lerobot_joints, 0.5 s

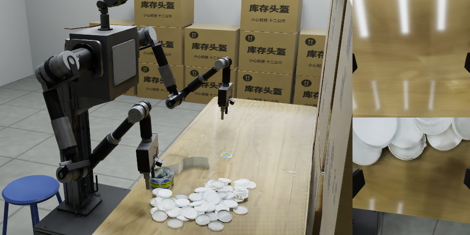R joints 118 -74 -84 -109 20 135 -8, 384 -401 107, 5 3 -100, 18 -98 -2, 77. L joints -111 -86 103 -111 -10 130 -18, 466 422 105, -1 1 -100, 1 -100 -1, 82. Camera 953 -1675 868, -32 88 -34, 94 34 0
{"right_j1.pos": 117.5, "right_j2.pos": -73.5, "right_j3.pos": -84.3, "right_j4.pos": -109.5, "right_j5.pos": 20.0, "right_j6.pos": 134.8, "right_j7.pos": -8.0, "right_grip.pos": 94, "left_j1.pos": -110.8, "left_j2.pos": -86.4, "left_j3.pos": 102.6, "left_j4.pos": -110.8, "left_j5.pos": -9.9, "left_j6.pos": 130.4, "left_j7.pos": -17.5, "left_grip.pos": 100}

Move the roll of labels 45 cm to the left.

{"right_j1.pos": 112.4, "right_j2.pos": -73.0, "right_j3.pos": -84.1, "right_j4.pos": -115.6, "right_j5.pos": 34.3, "right_j6.pos": 129.9, "right_j7.pos": -24.2, "right_grip.pos": 74, "left_j1.pos": -110.5, "left_j2.pos": -86.6, "left_j3.pos": 102.8, "left_j4.pos": -111.1, "left_j5.pos": -9.8, "left_j6.pos": 130.5, "left_j7.pos": -17.7, "left_grip.pos": 100}
